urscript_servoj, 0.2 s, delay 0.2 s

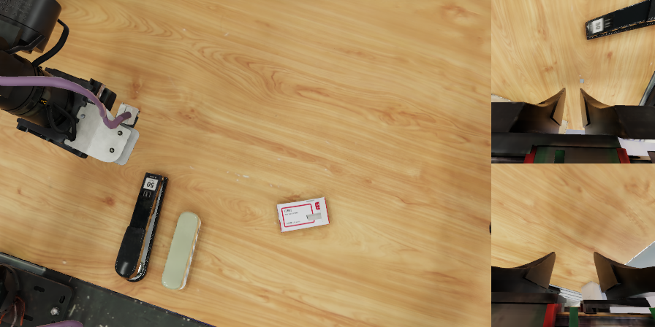R joints -7 91 64 -46 -12 -33, 310 -330 82, 30 15 -94, 48 -88 1, 82. L joints -4 83 57 -59 22 92, 252 257 84, 4 -37 -93, -99 10 -8, 31. Camera 155 -3 759, 16 6 -99, 32 -95 0
servoj([-0.1172, 1.5801, 1.1125, -0.7993, -0.2016, -0.5830]) # right
rq_move(2) # right
servoj([-0.0719, 1.4508, 0.9952, -1.0288, 0.3806, 1.5981]) # left
rq_move(160) # left

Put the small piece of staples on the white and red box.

servoj([-0.1172, 1.5801, 1.1125, -0.7993, -0.2016, -0.5786]) # right
rq_move(1) # right
servoj([-0.0492, 1.4828, 0.9604, -1.0685, 0.3510, 1.6783]) # left
rq_move(161) # left
